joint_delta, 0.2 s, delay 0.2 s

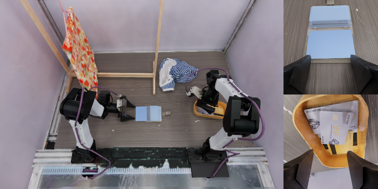R joints -4 93 60 -57 0 -71, 255 -356 68, -1 0 -100, 92 -40 -1, 60. L joints -13 109 27 41 73 40, 249 86 29, 0 -98 -19, -100 0 0, 71. Camera -169 20 968, 50 1 -87, -1 -100 -2

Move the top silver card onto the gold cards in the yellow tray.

R489503501505499499501 L500500500500500500499
